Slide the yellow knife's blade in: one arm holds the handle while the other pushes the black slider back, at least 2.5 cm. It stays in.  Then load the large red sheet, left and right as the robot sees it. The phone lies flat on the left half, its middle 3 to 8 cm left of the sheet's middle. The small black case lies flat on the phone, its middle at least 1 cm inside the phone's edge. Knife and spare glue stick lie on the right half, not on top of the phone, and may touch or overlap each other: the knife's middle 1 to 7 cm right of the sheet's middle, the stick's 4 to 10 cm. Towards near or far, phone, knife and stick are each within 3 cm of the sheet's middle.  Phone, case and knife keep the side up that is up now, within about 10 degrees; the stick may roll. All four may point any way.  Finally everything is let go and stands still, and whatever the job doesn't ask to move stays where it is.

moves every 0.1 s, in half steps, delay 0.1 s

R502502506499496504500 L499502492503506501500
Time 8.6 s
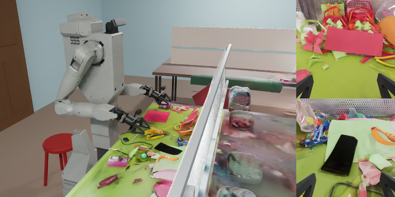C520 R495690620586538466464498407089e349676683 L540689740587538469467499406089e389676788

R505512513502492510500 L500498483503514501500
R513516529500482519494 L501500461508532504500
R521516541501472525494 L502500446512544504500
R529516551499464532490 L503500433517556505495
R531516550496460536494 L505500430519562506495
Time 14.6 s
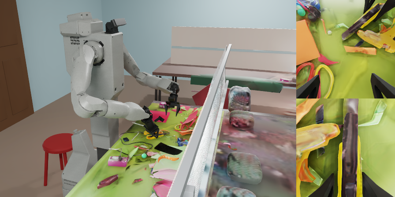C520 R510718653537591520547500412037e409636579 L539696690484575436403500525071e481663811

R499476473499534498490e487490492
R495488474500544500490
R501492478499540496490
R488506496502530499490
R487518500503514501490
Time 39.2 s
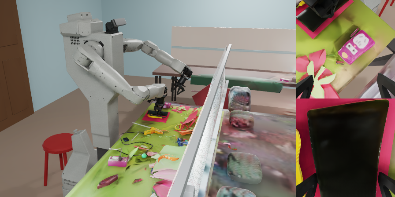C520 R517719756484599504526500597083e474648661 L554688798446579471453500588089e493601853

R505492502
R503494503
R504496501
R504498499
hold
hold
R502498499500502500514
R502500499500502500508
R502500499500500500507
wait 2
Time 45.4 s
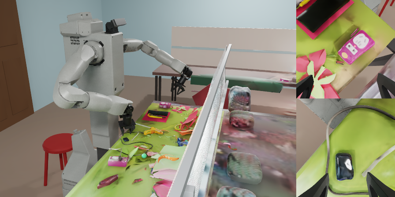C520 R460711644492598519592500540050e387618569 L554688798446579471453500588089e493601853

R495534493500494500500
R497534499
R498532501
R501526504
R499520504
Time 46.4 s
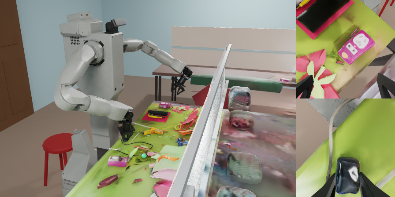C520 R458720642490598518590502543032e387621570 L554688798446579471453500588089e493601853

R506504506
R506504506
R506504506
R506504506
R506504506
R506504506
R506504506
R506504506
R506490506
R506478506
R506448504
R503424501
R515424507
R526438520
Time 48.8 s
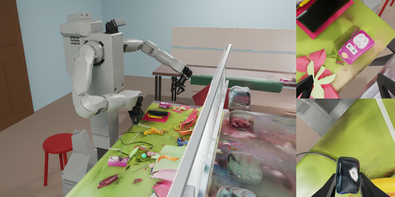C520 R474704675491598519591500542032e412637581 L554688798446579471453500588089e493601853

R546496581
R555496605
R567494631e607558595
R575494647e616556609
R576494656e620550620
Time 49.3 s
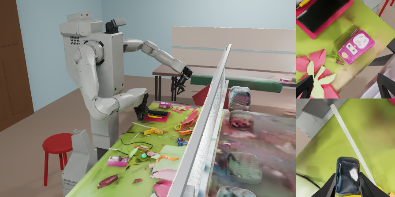C520 R484705693491598519591500542032e428646593 L554688798446579471453500588089e493601853

R580494662e624540632
R585492671e626534643
R589492681e627526656
R592492688e625520668
R597490697e622512679
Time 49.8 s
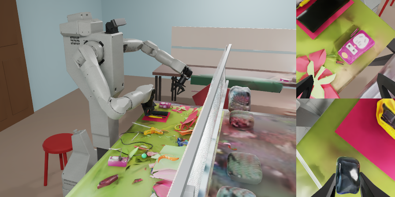C520 R497705717491598519591500542032e447653613 L554688798446579471453500588089e493601853

R596490701e617504687
R598488705e610496696
R588494691e593494687
R580500679e579492678
R562520641e552498645
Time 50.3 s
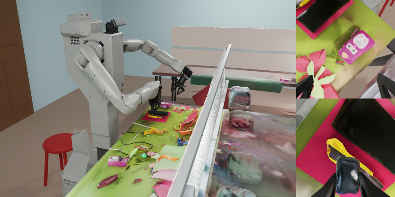C520 R510705741491598519591500542032e461654636 L554688798446579471453500588089e493601853

R543538606e530504612
R522544566e509510573
R503538526
R492532501
R500528494
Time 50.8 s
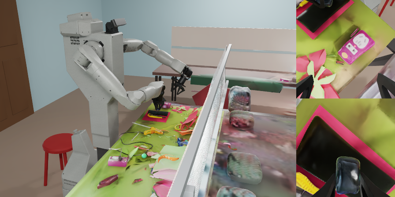C520 R517712758492598519591499542032e466655654 L554688798446579471453500588089e493601853

R501516496
R502504499
hold
hold
hold
R500500500499500498516
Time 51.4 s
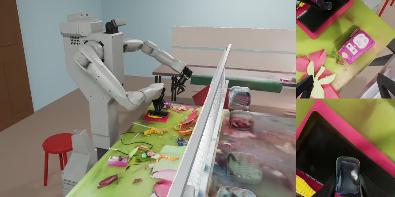C520 R517716757491598519591500542032e465656655 L554688798446579471453500588089e493601853

R500500500499500498516
R499500498500500500514
hold
hold
hold
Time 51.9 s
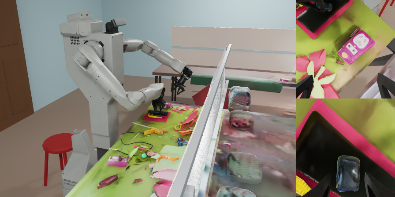C520 R517716757492598518591500542047e465656655 L554688798446579471453500588089e493601853

hold
R500486500
R500472500
R503450501
R506432498
R501436480501504497500
R493450464499506498500
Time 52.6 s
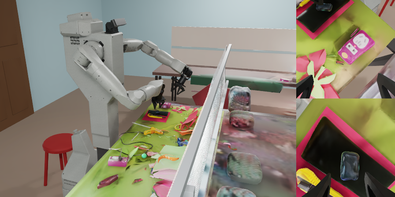C520 R516706757492598519591499542047e467654652 L554688798446579471453500588089e493601853

R473476425498516501500
R460494395498522501500
R451504371498528501496
R447508360498530501500
R442506357498530501495e406512375
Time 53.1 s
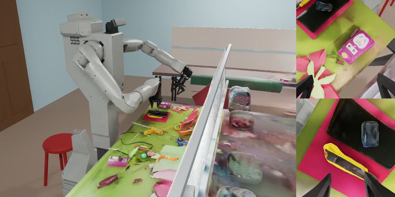C520 R509700739495598519596499529044e460654634 L554688798446579471453500588089e493601853

R438504352498532501500e393510375
R433506345498534501500e378508374
R428508337498534501500e353514383
R425506329496536501500e328522396
R420508325496538501500e309524408
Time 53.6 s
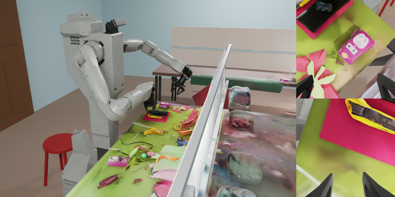C520 R500700713500598520600498509041e441656613 L554688798446579471453500588089e493601853

R410512322497538503494e297518416
R406514322498540505494e290504421
R403512314497540503494e291486423
R405510307497542503500e289468421
R402510306495542504500e292452426
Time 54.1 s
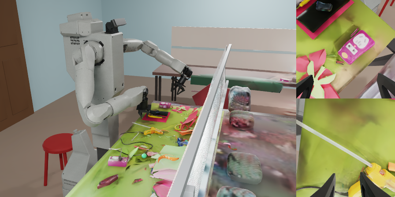C520 R489700686504598519599498488033e412658600 L554688798446579471453500588089e493601853

R402510306495540504500e295442434
R407516325495536504500e314444450
R416522343495534504500e331450463
R428544377495526504500e359468487
R441566407497518503500e383486506
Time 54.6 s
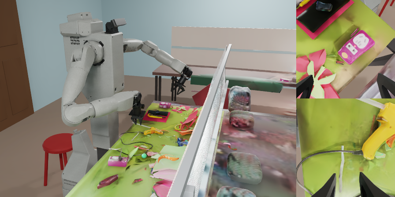C520 R479701662507598517595498469032e387654592 L554688798446579471453500588089e493601853

R454568438497512503500e411502518
R464564466499506504500e437512525
R476544485e464512519
R486520503
R500500506
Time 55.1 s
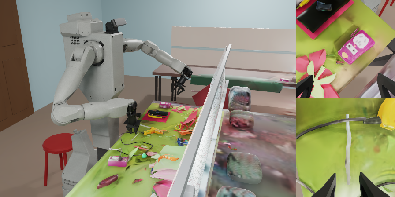C520 R472712651506599515593500463032e372653594 L554688798446579471453500588089e493601853

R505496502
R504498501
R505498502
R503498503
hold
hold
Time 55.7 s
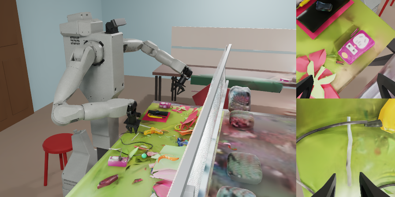C520 R472712652506599515593500463032e372654595 L554688798446579471453500588089e493601853

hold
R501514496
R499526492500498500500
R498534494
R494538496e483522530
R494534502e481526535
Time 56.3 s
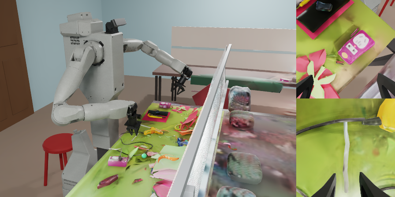C520 R474715650508599515593498465032e372655596 L554688798446579471453500588089e493601853

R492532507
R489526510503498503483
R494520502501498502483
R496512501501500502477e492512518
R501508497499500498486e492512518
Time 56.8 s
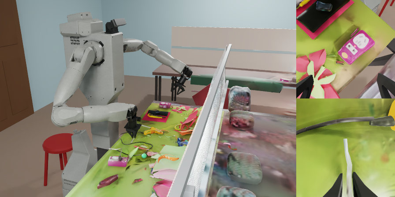C520 R472720651506598517594500465011e370658600 L554688798446579471453500588089e493601853

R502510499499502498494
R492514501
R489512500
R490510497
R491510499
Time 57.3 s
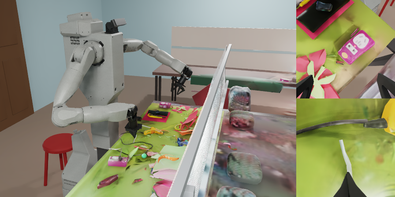C520 R474720651508598516594498465000e369660602 L554688798446579471453500588089e493601853

R493510498
R493508498
R495508498
R493508498
R493508498
R495508498
R493508498
R493496498
R495484498
R495464493498500501519
R500446483497498499519e495492491
R503450473499486498523e497486486
R507464466499476496510
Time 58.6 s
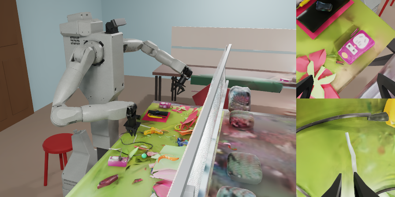C520 R473714649506599516594499466019e369658601 L554688798446579471453500588089e493601853

R496486472500474500508
R499494468500476500500
R503504480500486500500
R507510489
R504506499
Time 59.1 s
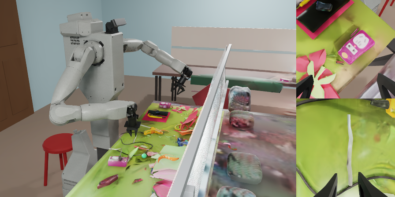C520 R472713643504599517598499483028e369654596 L554688798446579471453500588089e493601853

hold
R503496503
R503496501
R503494503
R503496501
hold
R506508498500496500500
R509518497500492500500
R509524497
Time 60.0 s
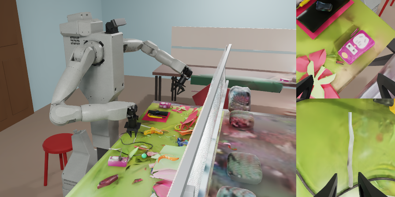C520 R472714643503599517599500485028e369655597 L554688798446579471453500588089e493601853

R505528496
R502526499
R498524501
R498520501500500500487
R497516499500500500487
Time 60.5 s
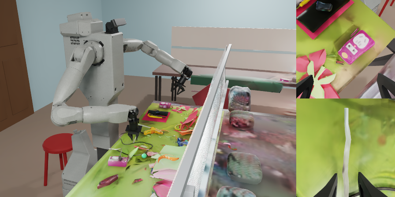C520 R474720642503599517599500486026e370656598 L554688798446579471453500588089e493601853

R502512499499502498477
R506512498499502496485
R511512496497502492493
R509510497498502494493e499498498
R509510497498502494493
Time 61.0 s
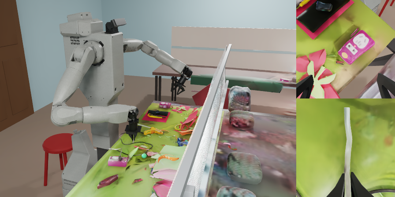C520 R472720643500598517599502487008e370657598 L554688798446579471453500588089e493601853

R509510497498502494493
R509510497498502494493
R509510497498502494493
R509510497498502494493
R509510497498502494493
R509510497498502494493
R509510497498502494493
R509510497498502494493
R509494497498502494493
R509480497498502494493
R506450498
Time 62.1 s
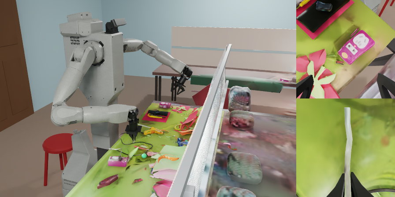C520 R473720643502599517599500486008e371656598 L554688798446579471453500588089e493601853

R500424500
R512426510499492498493
R523442523499486496493
R539466567499466498493e581510494
R551484601500448500493e613524508
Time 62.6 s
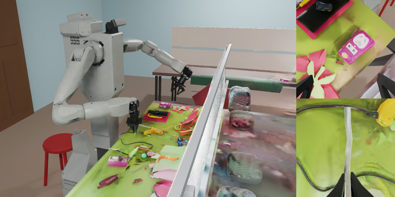C520 R475706646502599516600499492008e376654595 L554688798446579471453500588089e493601853

R572488627501434497493e647536523
R592486643501424496493e676542540
R602486663499416496493e699540556
R606488681499408496493e719534570
R613488695499400496493e737524584
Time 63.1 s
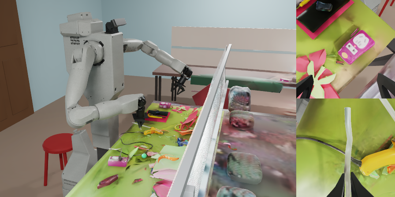C520 R484706666495598518596500526008e396659599 L554688798446579471453500588089e493601853

R620486708499394496493e752510598
R625484716498388494493e764494613
R629484726498384494493e772478627
R630484729496382495493e773462642
R631482733496382495493e769444656
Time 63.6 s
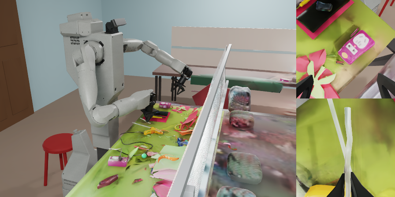C520 R497707692488598516575499566008e424662610 L554688798446579471453500588089e493601853

R619490710495390493493e744432645
R607500689495398493493e720424637
R585524652496420495493e677430612
R568544611496444495493e634440588
R547552570496466495493e589454559
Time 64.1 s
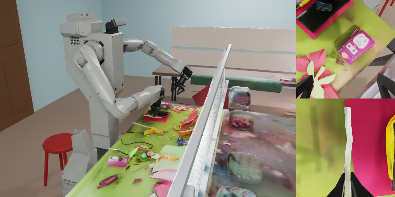C520 R510710718483598508537499593008e453657626 L554688798446579471453500588089e493601853

R527546528497486497493e547472530
R515528499
R504526488
R500518494
R497510497e506494498
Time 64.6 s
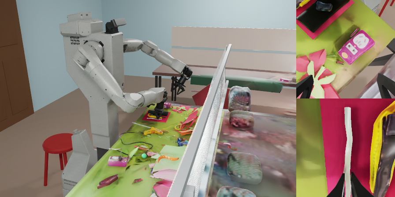C520 R516718725485599505527499596008e463651633 L554688798446579471453500588089e493601853

R497506497e505492496
R499502496
R503498497
hold
hold
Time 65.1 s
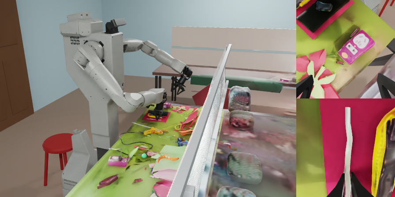C520 R515719725484599505526499597008e463651633 L554688798446579471453500588089e493601853

hold
R499500498500500500514
R501500497498500501511
R501500497498500501509
hold
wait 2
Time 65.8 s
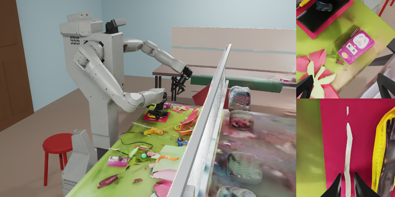C520 R515719725484599505526499597018e464650633 L554688798446579471453500588089e493601853

R499486503
R501470502
R502444499
R504422499e527456475
R499422475501506497510e520448450
R498428448499514496510
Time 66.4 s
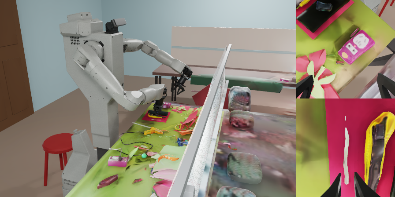C520 R513708725483598506527499596020e465647629 L554688798446579471453500588089e493601853

R485446405497528499528
R467462380499538503524e451460382
R458470362499544503535e435452366
R459464351496546501524e423448364
R467458363497542499527e422450379
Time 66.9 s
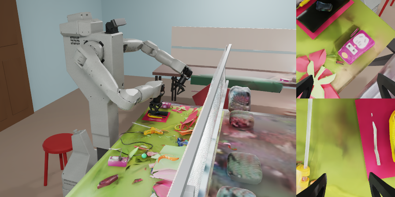C520 R508697706484598508548500588064e459638610 L554688798446579471453500588089e493601853

R468458376500540500516e421452393
R473472403500530500513e438458418
R481482430498520501506e456466444
R493490464497508499500
R498498494
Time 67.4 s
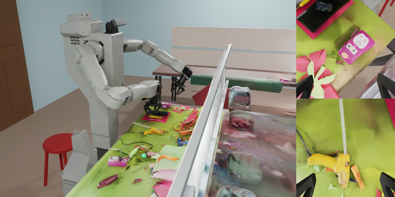C520 R503690684487599511567501574089e447629591 L554688798446579471453500588089e493601853

R498500505
R497502503
R497502503
R497502503
hold
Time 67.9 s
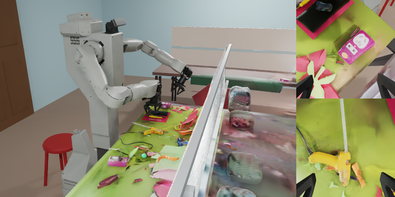C520 R503690684488599511567500574089e447628591 L554688798446579471453500588089e493601853

hold
hold
hold
hold
hold
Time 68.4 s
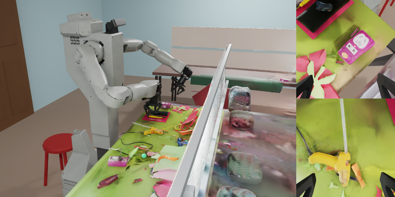C520 R503690684487599511567500574089e447628591 L554688798446579471453500588089e493601853

hold
hold
hold
hold
hold
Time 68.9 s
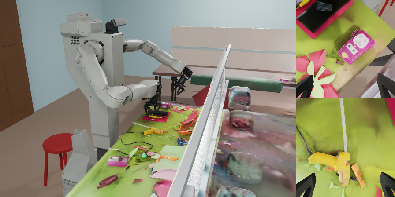C520 R503690684487599511567500574089e447628591 L554688798446579471453500588089e493601853

done
